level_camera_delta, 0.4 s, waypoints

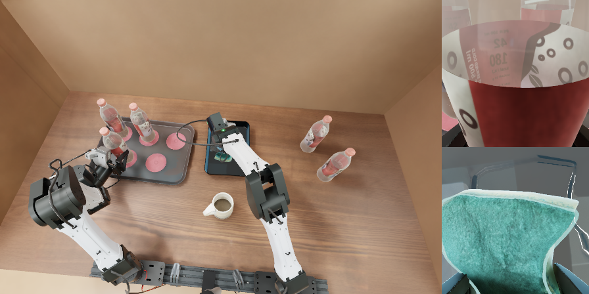R 33 863 468, 6 93 36, 98 0 -19, 53. L -389 809 422, 34 11 93, 94 -1 -34, 62. Camera 895, 2 88 48, 100 -2 0

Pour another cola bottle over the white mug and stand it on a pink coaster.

R514504511504504499476 L500500500500500500487
